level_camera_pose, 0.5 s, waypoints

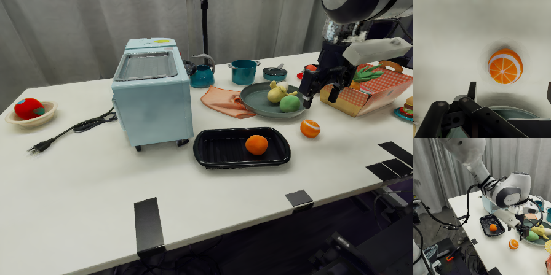R 303 286 499, 0 100 0, -95 0 -32, 83. Camera 388, -2 62 79, 100 3 0
R576571375500600500405500468083

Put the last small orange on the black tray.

R576593374500600500405500468083
